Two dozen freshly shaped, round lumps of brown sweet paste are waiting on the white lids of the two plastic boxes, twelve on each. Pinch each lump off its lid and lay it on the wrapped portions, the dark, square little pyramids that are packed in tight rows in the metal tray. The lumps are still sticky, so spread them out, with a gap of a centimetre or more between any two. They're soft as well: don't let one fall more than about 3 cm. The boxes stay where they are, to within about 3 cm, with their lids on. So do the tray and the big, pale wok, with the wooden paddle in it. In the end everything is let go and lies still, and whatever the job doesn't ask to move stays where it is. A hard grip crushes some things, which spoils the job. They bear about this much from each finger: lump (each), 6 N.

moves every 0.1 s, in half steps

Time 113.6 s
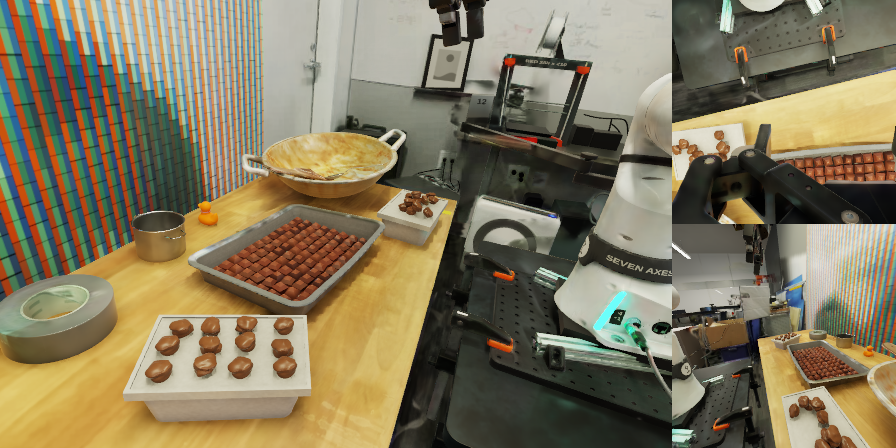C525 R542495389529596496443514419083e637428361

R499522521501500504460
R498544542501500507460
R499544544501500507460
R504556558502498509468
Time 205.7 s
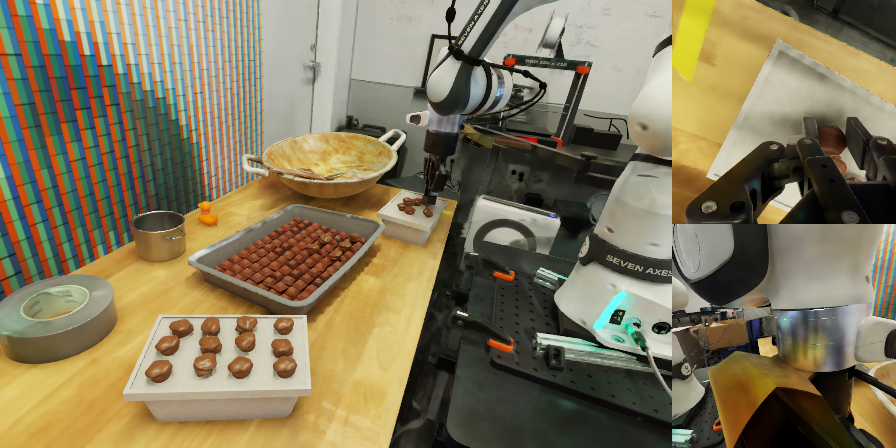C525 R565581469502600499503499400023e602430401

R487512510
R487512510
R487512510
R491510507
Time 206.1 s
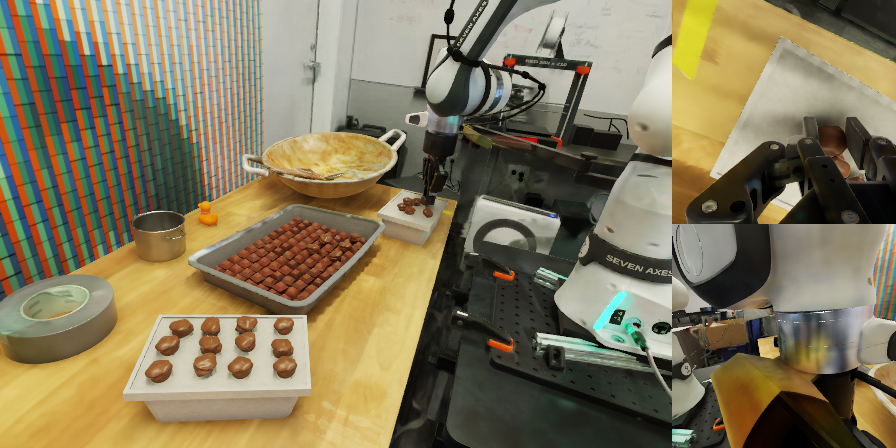C525 R564582470501600500503500400023e601431402

R491508505
R495504504
hold
R500480500
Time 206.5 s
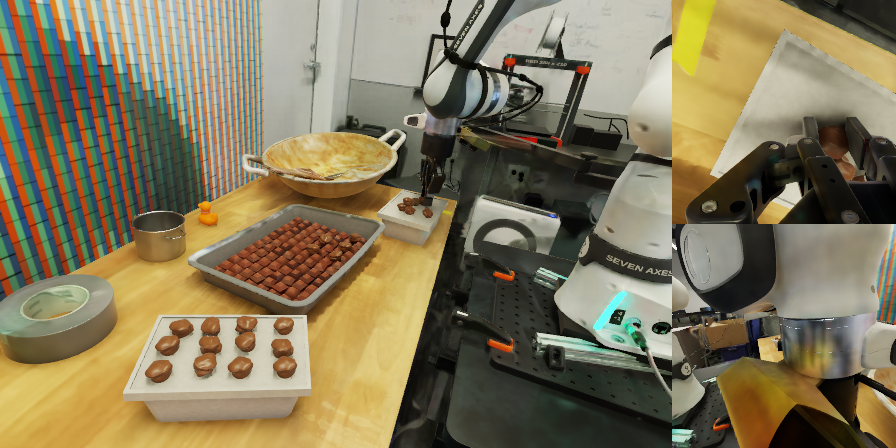C525 R563583470501600500503500400023e600431403

R503460500
R502432499
R505406494
R510414487
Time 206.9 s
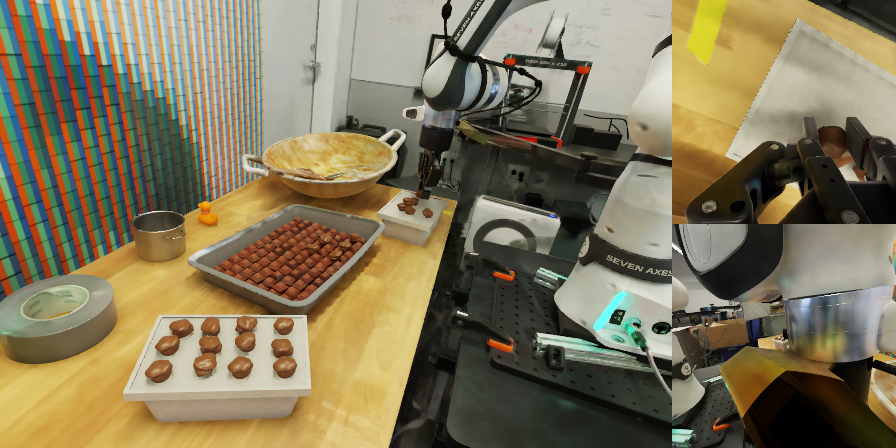C525 R561578472499600501503501400023e602430401

R517432482
R521456481
R524474479
R526484478496500495500
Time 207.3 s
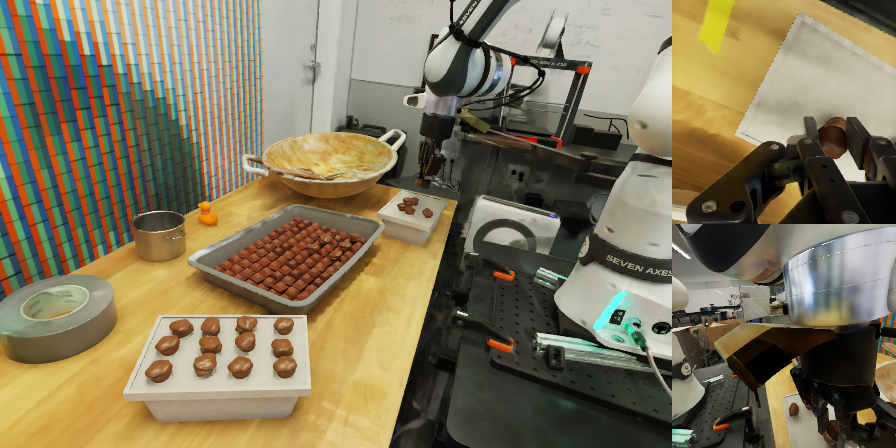C525 R560572473498600501503501400023e605428397

R527486479496500495500
R522484483
R515484486
R508488491
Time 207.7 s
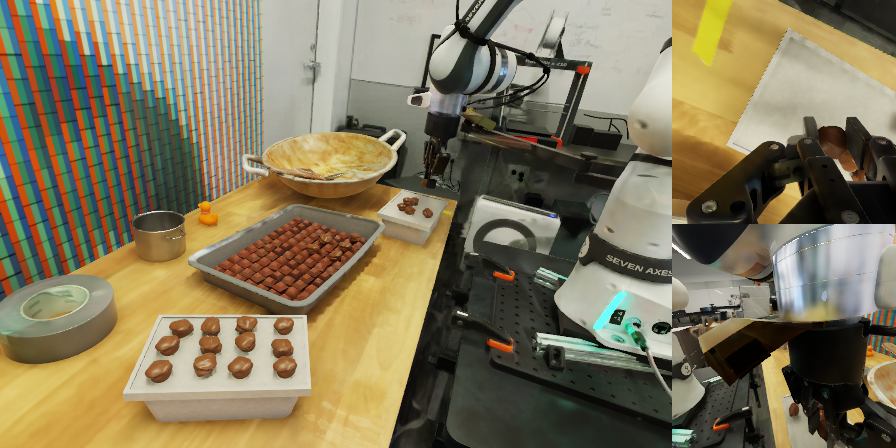C525 R563571471500600500504500400023e607428395

R501494494
hold
R496504501
R497504502
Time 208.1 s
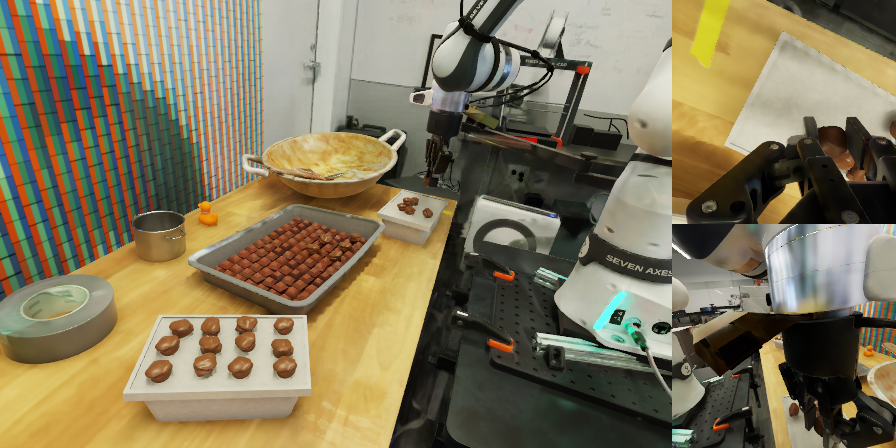C525 R564570470500600500503500400023e608427393

R495504504
R498504504
R498504504
R498504504
R498504504
R498504504
R498504504
R498504504
R498504504
R496502505
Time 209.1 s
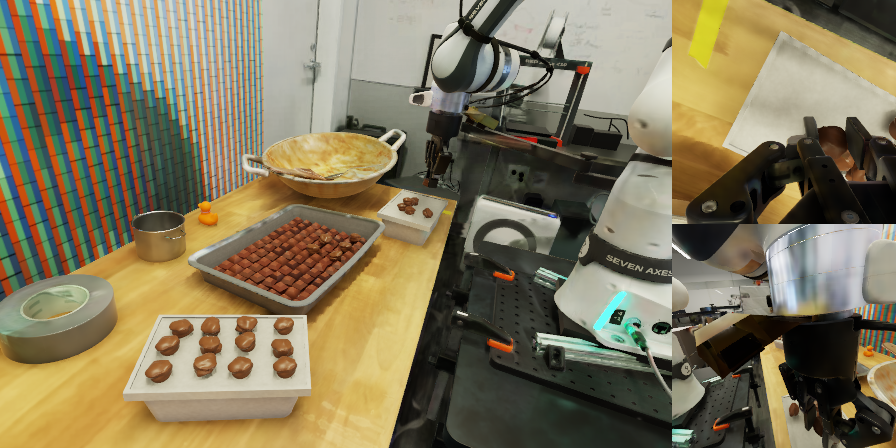C525 R564570469500600499503499400023e608427394

R496502505
R496500505
R498500504
hold
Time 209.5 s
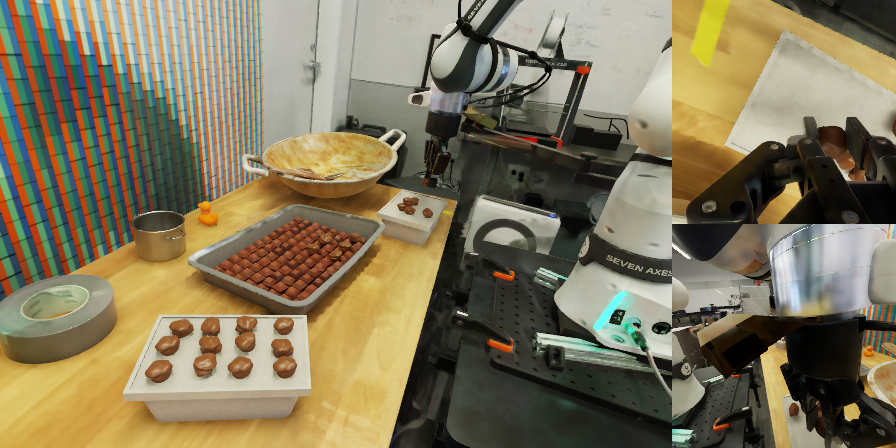C525 R563570470500600500503500400023e607427394

hold
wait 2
R475502484500514500500
R450504468500526500500
R447504468500526500500
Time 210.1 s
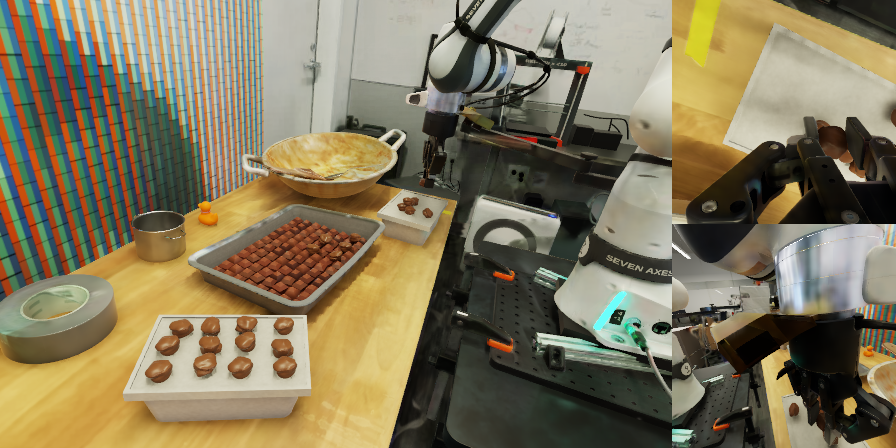C525 R562571469500600500498500400023e607427394

R434506460500526500500
R428508457500526500500
R422510454501528502500
R437508465501522502500
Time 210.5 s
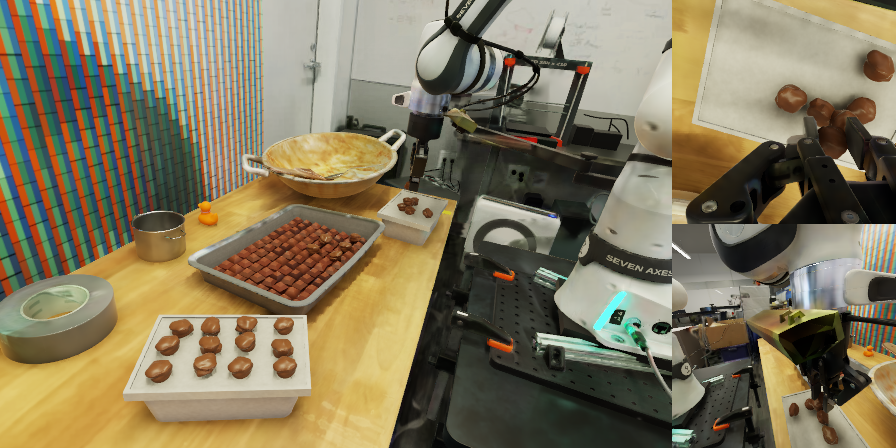C525 R550571462500600499483499401023e604428393

R436508463501522502500
R433508463500526500500
R424510458500530500500
R439508467500522500500
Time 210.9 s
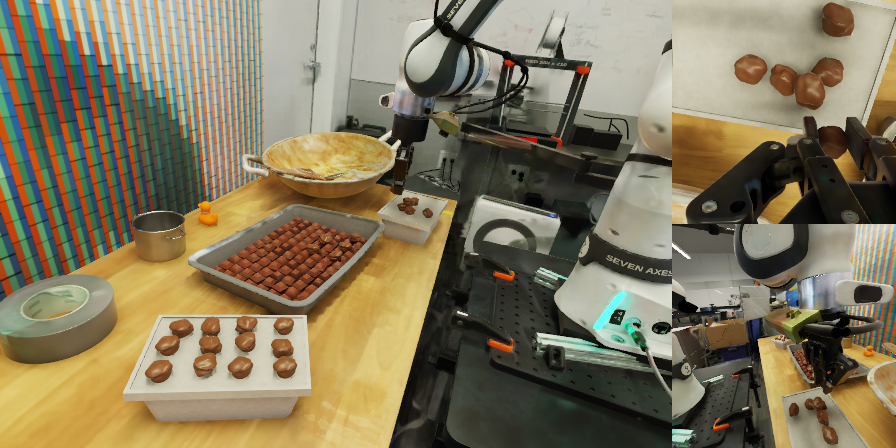C525 R540572456500600499471499404023e601428393

R435510465502522499500
R433510463502524499500
R424510458502528499500
R439510467500522500500
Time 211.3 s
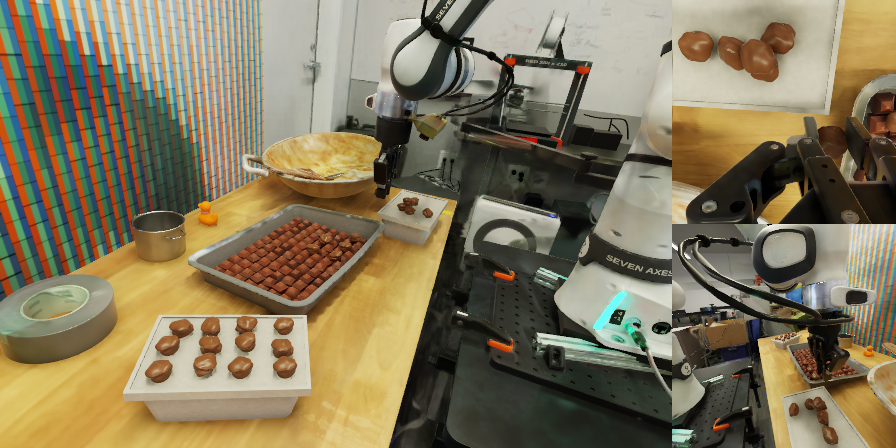C525 R530573450500600500459500409023e597429393

R436510463500522500500
R433510463500524500500
R424510458500528500500
R439510464500522500500
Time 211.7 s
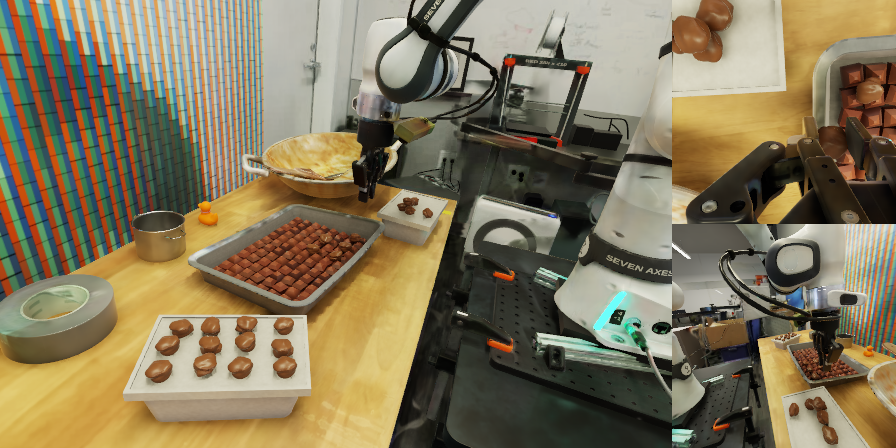C525 R521574444500600500448500414023e593431394

R439520464500522500500
R439532464499526498500
R433540463499528498500
R447534470500520500500
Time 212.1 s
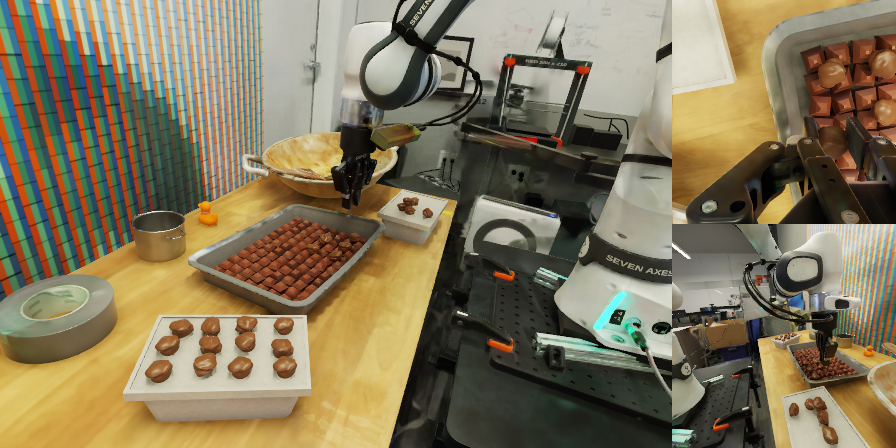C525 R512577438500600499438500422023e588433395

R458544482501512502500
R472550496501506502500
R481552502
R485548504501502502500
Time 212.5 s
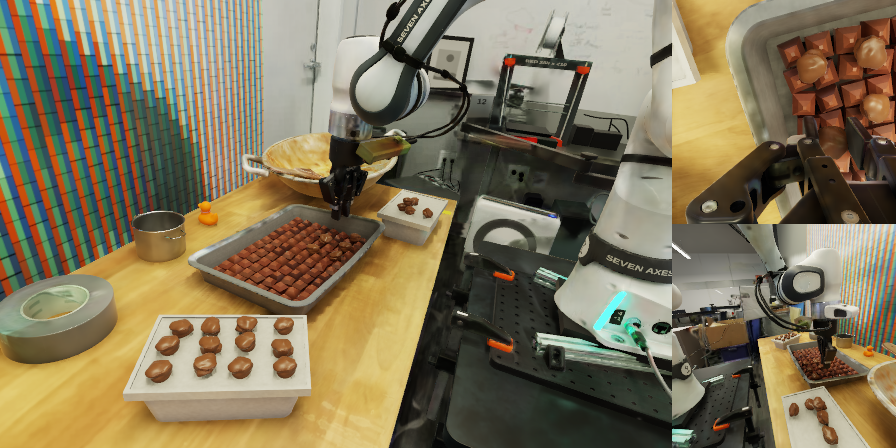C525 R508583437499600500435500424023e582436397

R487536503
R490530500
R493524501
R494522499
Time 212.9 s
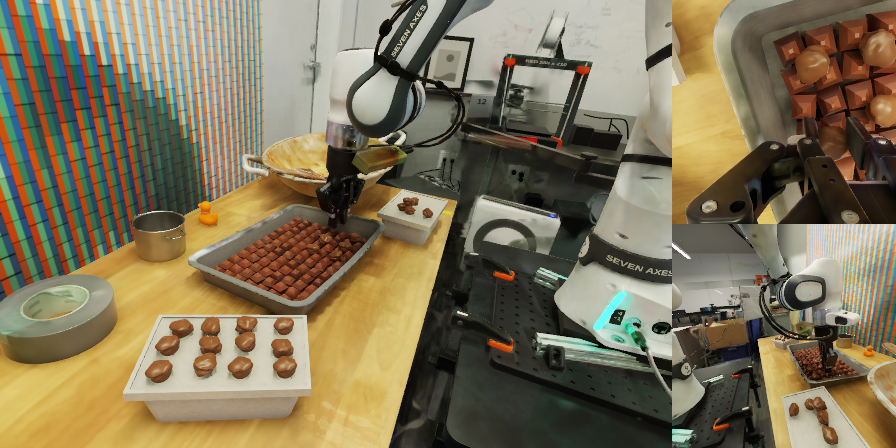C525 R507587437499600500435499424023e579439399

R497522500
R497516500
R504512495
R509506493500500497500
